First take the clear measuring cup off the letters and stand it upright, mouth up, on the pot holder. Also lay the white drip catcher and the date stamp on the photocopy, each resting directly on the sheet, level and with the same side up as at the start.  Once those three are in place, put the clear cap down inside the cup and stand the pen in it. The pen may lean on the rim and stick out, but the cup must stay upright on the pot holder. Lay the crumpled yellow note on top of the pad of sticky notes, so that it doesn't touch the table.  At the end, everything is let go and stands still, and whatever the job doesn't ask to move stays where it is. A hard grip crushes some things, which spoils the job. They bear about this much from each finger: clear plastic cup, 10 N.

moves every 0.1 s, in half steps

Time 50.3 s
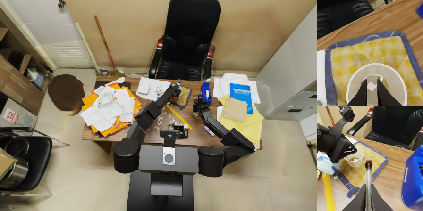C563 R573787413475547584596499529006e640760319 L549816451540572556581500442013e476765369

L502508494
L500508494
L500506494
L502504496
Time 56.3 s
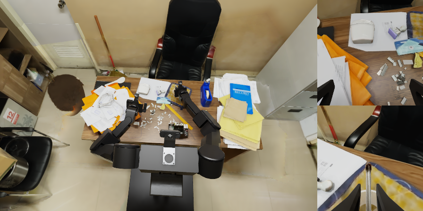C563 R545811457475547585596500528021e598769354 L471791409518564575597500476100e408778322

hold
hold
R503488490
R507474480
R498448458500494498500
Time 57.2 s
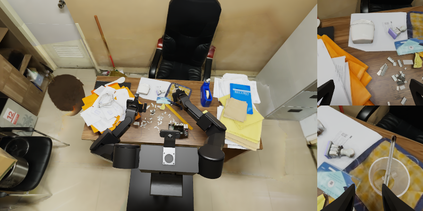C563 R538808437474571566591495541040e605767352 L471791409518564575597500476100e408778322

R389476418464456474518
R405504425462458474525
R419532425458458474517
R447552447465470476518
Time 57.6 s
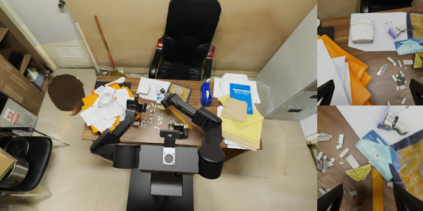C563 R520813420474591533573496568070e597761360 L471791409518564575597500476100e408778322

R469558476475480481511
R486546495485492489506
R499532510496500494500
R503512512
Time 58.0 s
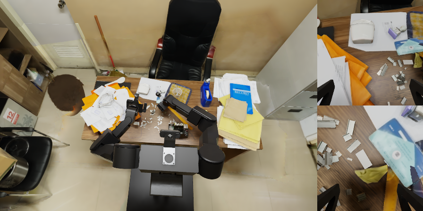C563 R516822417479595522569498573078e590761363 L471791409518564575597500476100e408778322

R504502508
R500496504
R498494504
R498494504
R498494504
R498494504
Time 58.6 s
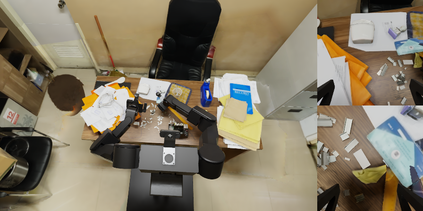C563 R517822418480595522569498573078e590761363 L471791409518564575597500476100e408778322

R500494504
R500496502
hold
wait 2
R496512502
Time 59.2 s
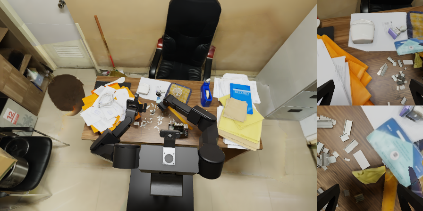C563 R516822418479595523568498573078e589761363 L471791409518564575597500476100e408778322

R492524504500498500500
R488542507
R488554509498498500500
R496550504
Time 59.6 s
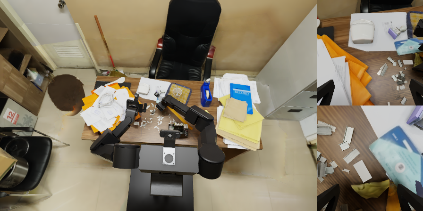C563 R513828421477595523566498575078e585761364 L471791409518564575597500476100e408778322

R504542502
R504528496
R501520490
R499516488
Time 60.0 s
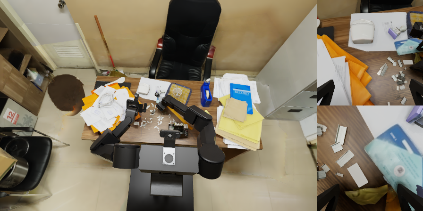C563 R514830422478595523567498574078e583761364 L471791409518564575597500476100e408778322

R499516488
R499516488
R499514488
R500510492
R500504498
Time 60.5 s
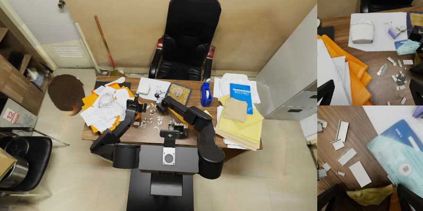C563 R514832420478595522567499574078e583762364 L471791409518564575597500476100e408778322

hold
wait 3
R500504500500500500492
R500506500500500500492
R500506500500500498495
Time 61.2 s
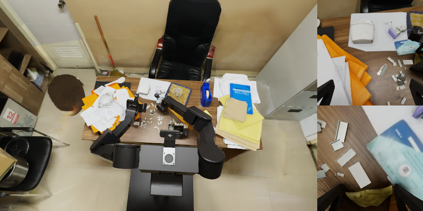C563 R514832421478595522567498574070e583762364 L471791409518564575597500476100e408778322

hold
hold
hold
R500500500500500500481
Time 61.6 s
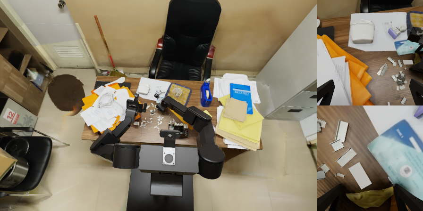C563 R513833421479595522567498574065e582762364 L471791409518564575597500476100e408778322

R500500500500500500481
R500500500500500500491
hold
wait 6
R502486500
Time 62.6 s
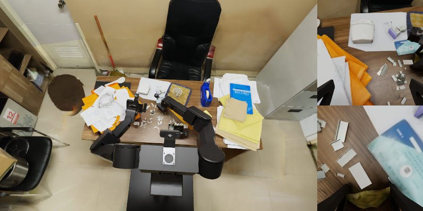C563 R513833421479595522567498574053e583762364 L471791409518564575597500476100e408778322

R504472498
R510434497
R518402499
R554386503504494506500
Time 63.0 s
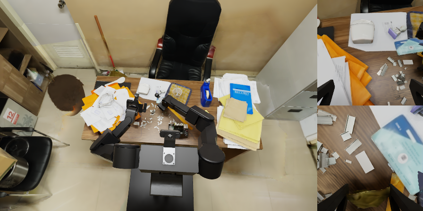C563 R515826417481596519567498575053e586761364 L471791409518564575597500476100e408778322

R578384499506488508500
R612408489506488504500
R623428481504486504500
R625440477502486504500
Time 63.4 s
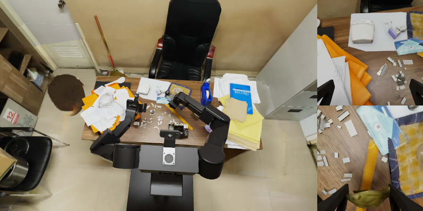C563 R538810414477596517559500581053e610753358 L471791409518564575597500476100e408778322

R631446480504486502500
R633456482504488502500
R635464482504490502500
R637472478504490502500
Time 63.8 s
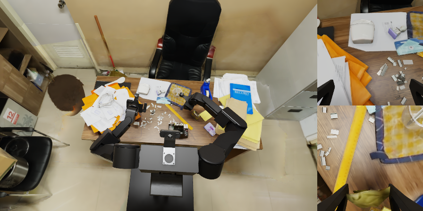C563 R564806408475596515550500587053e629745347 L471791409518564575597500476100e408778322

R637478478504490500500
R639484480504492500500
R641490486502494500500
R636514490502498498500
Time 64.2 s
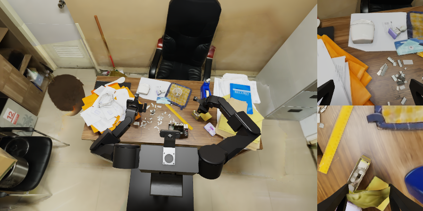C563 R588806402472595512540500592053e641738336 L471791409518564575597500476100e408778322

R622534495504500496500e524496463
R574570496e501526484
R540600494498506500500
R516598491
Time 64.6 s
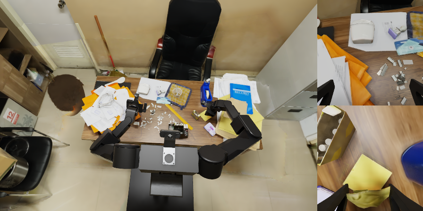C563 R602820402473595515540497592053e642741332 L471791409518564575597500476100e408778322

R498582498
R500552502
R504536498
R506516500
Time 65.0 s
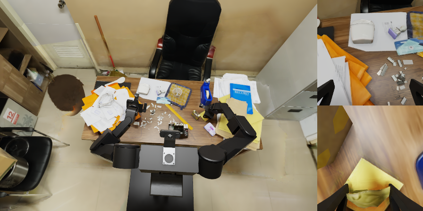C563 R602830402473595514540498592053e638746335 L471791409518564575597500476100e408778322

R504506498
hold
hold
hold
R498500498500500500525
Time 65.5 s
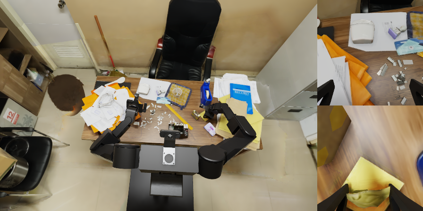C563 R602831402473595514540498592058e638746335 L471791409518564575597500476100e408778322

R498500500500500500525
R498500500500500502515
hold
hold
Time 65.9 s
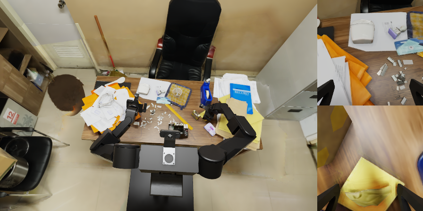C563 R602831402473595514540498592077e638746335 L471791409518564575597500476100e408778322

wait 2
R500488500
R500476500
R496440498502506504500
R498410498506510506500
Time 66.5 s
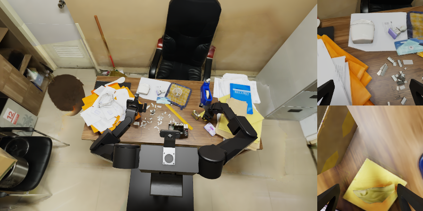C563 R601826400472595513543501590077e640745332 L471791409518564575597500476100e408778322

R505394490513524511500
R499394482515536517500
R492412468511530515500
R486430465509524516500
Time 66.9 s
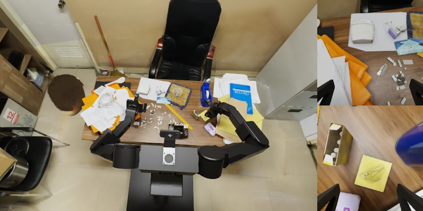C563 R603809398469591528565499576077e649738320 L471791409518564575597500476100e408778322

R485446479509514512500
R491460482504506508500
R492478492502504504500
R496488494
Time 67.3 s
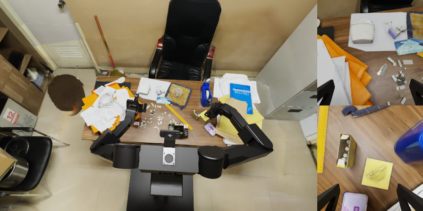C563 R601803396467589532570500571077e651736315 L471791409518564575597500476100e408778322

R498492494
R502492496
R502490498
R502490498
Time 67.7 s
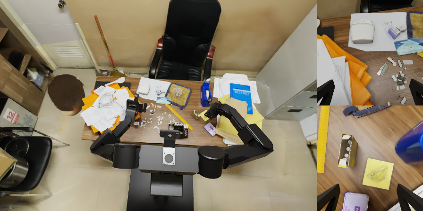C563 R601803396467589532570500572077e651736315 L471791409518564575597500476100e408778322

R502492498
R500496498
hold
hold
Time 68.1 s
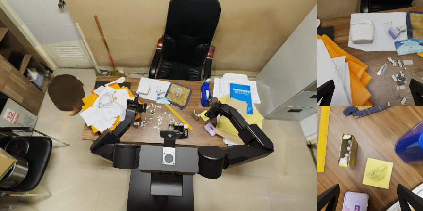C563 R601802395467589533570500572077e651736315 L471791409518564575597500476100e408778322

hold
hold
hold
hold
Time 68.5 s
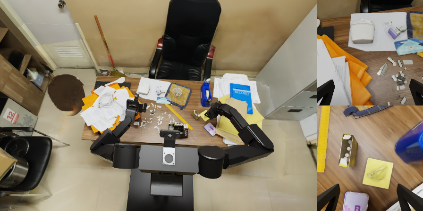C563 R601802395467589533570500572077e651736315 L471791409518564575597500476100e408778322

hold
hold
hold
hold
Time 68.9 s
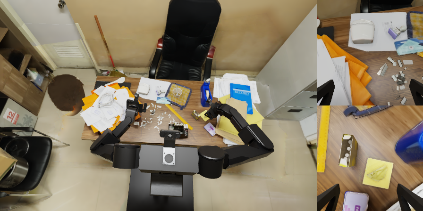C563 R601802395467589533570500572077e651736315 L471791409518564575597500476100e408778322

hold
hold
hold
hold
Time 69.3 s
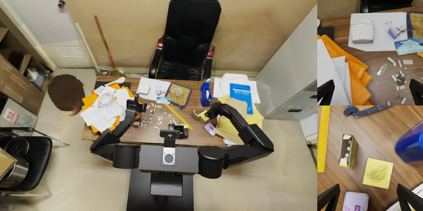C563 R601802395467589533570500572077e651736315 L471791409518564575597500476100e408778322

done
